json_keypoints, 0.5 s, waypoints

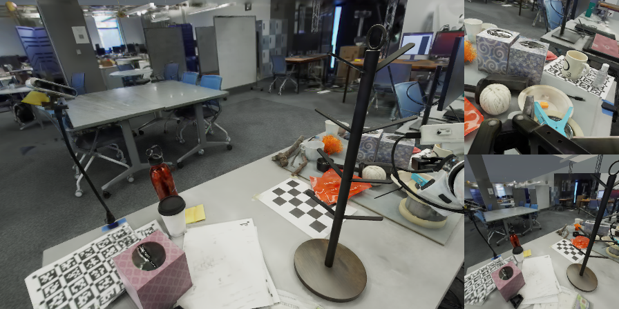R 494 -261 237, 31 -91 -26, -91 -37 19, 87. Camera 440 469 542, 70 -55 -46, -64 -77 -6
{"arm": {"points": [456.8, -151.6, 268.6, 543.1, -241.5, 227.2, 445.8, -280.7, 247.5]}}

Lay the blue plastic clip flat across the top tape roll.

{"arm": {"points": [447.3, -148.3, 268.3, 532.8, -239.8, 228.3, 434.9, -277.8, 249.6]}}
